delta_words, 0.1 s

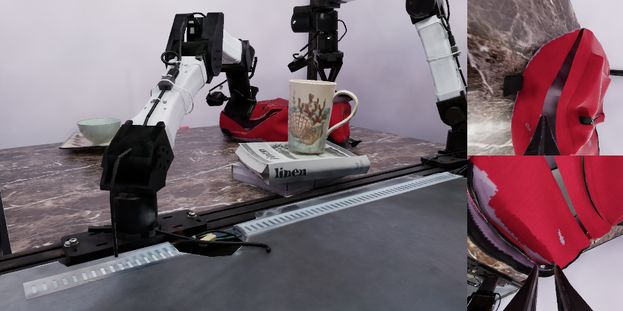R 272 98 1213, 9 99 12, -1 -12 99, 25. L 33 200 1196, 14 75 65, 38 -64 66, 0. Camera 269, 0 25 97, 100 1 0

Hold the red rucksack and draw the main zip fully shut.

R right 5 down 1 away 4 cw 3 tipright 1 open 1 L right 4 down 14 away 7 cw 1 tipright 1
